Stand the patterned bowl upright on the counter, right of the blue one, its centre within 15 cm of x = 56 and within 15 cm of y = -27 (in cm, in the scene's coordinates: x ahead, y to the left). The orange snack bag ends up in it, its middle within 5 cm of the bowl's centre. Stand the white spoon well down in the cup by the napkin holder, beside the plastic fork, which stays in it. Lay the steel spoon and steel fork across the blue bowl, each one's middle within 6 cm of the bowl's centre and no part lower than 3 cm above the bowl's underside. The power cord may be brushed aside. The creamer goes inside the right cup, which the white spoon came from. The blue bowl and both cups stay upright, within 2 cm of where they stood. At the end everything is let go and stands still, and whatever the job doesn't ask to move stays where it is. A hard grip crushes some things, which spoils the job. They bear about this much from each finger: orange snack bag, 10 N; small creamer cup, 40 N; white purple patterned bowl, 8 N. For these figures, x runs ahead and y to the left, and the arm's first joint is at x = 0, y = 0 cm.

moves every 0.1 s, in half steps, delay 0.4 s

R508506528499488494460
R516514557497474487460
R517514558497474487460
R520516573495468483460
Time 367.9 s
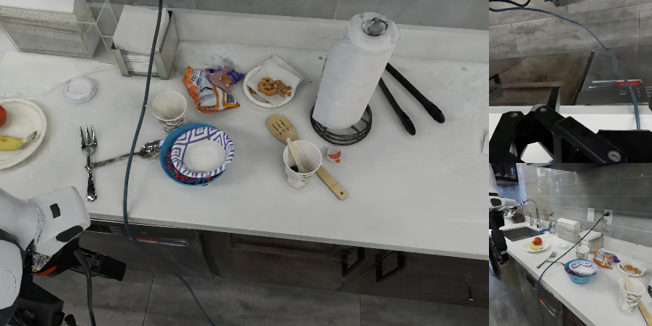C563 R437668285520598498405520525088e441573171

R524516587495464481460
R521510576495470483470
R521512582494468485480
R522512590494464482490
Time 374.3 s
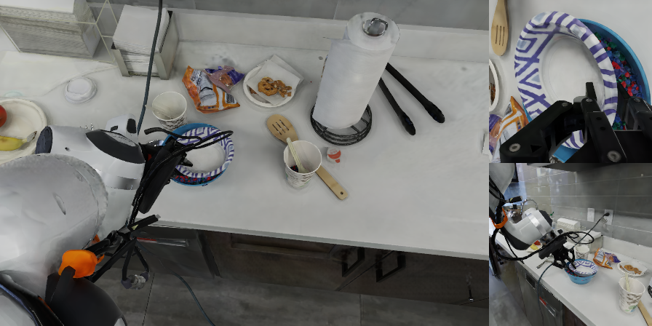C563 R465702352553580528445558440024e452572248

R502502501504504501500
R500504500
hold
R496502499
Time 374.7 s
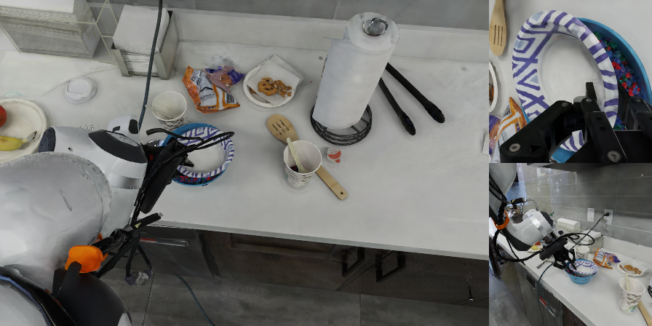C563 R465703352553580528444558440024e453572249

R496500499
hold
hold
hold
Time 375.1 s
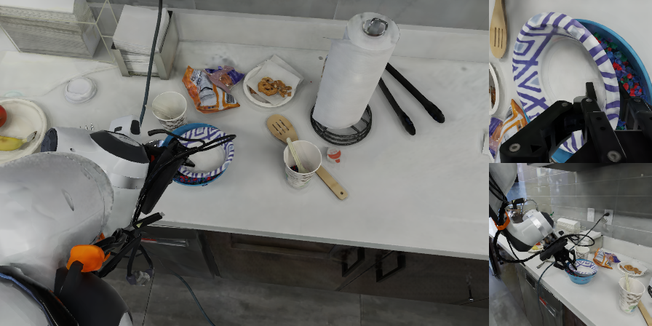C563 R466703352553580529443558442024e453572250

hold
hold
hold
R501498498505500494489
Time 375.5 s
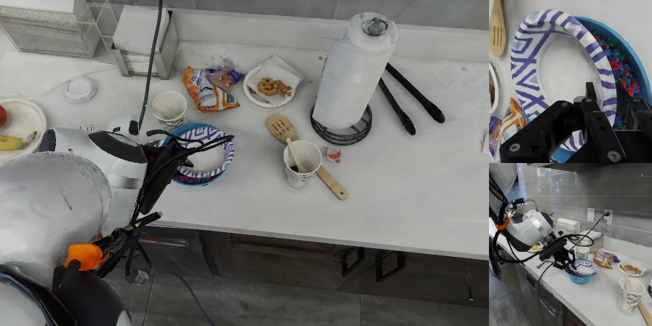C563 R465703353553580529443559442024e453572250

R503498500510498488489
R501500498514498483492
R502502491514498480500
R502502488510500482500
R503502487506502487500
R504498485502502491500
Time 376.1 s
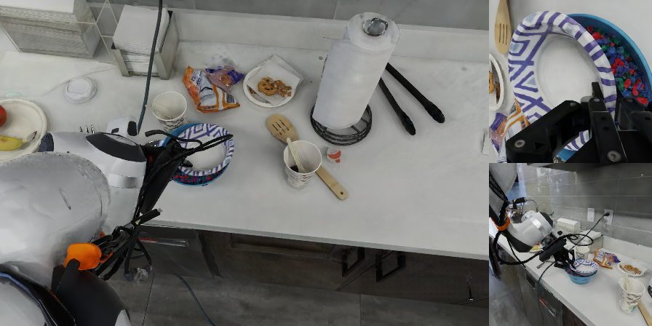C563 R465703354554577533446562444012e452572250

R507490488499504494500
R509464489
R509442489
R509420489
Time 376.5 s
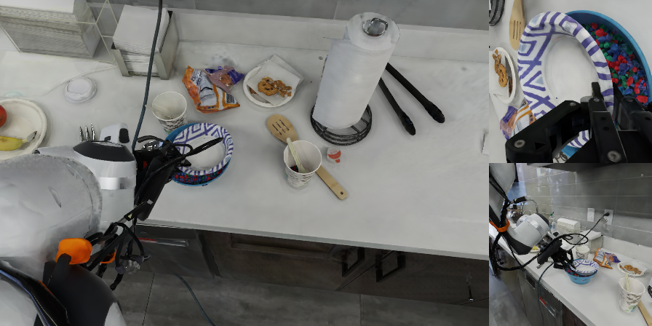C563 R464702354559571538451569447012e451573250

R506408487
R505428484497500495500
R505454478494500495500
R503480474493500496500
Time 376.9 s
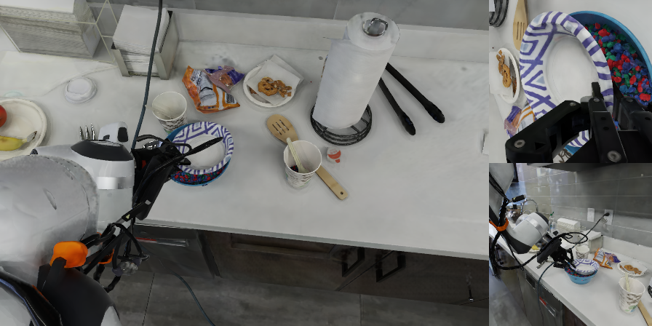C563 R464700354559571538451570448012e450572249

R502494473493500496500
R502496476493500496500
R502496478493500496500
R501492483494500498500
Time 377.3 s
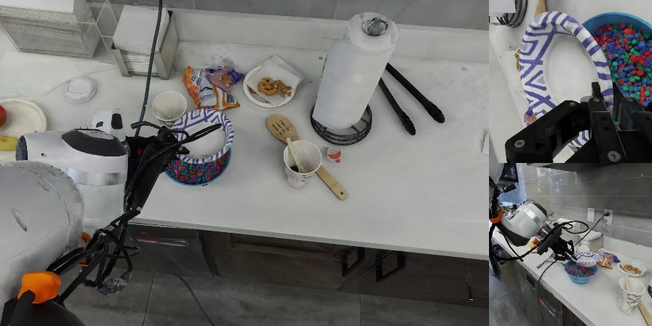C563 R465690356560570540451571450012e449569243

R502492488
R504492493
R504496495
hold
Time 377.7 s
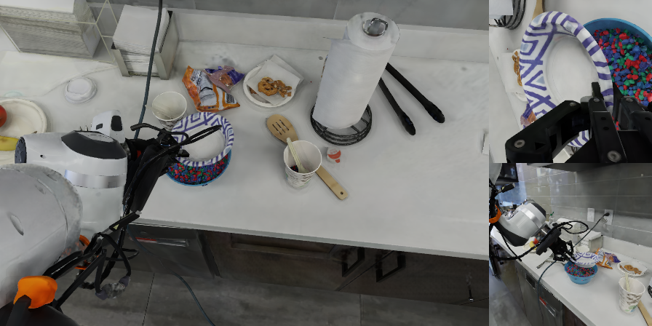C563 R465690354560570538451570448012e449569242

hold
R502504501
R500502503
R499502504
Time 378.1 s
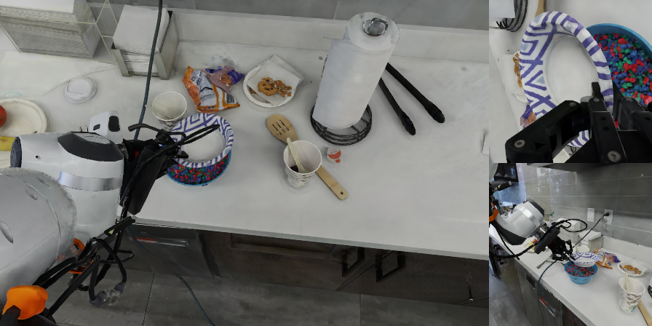C563 R465689352561570537452570447012e448568240

R497502503
R497502503
R497502503
R499502504
